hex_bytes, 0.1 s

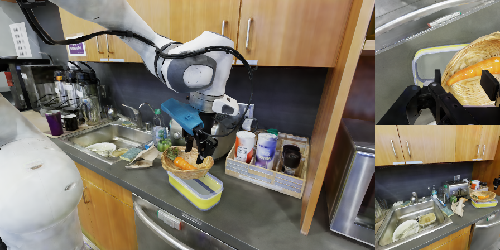R 23 281 515, -13 98 18, -56 -22 80, 56. Camera 483, 0 33 94, 100 -1 0

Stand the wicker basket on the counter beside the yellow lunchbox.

7C87D58047D87C48776BD
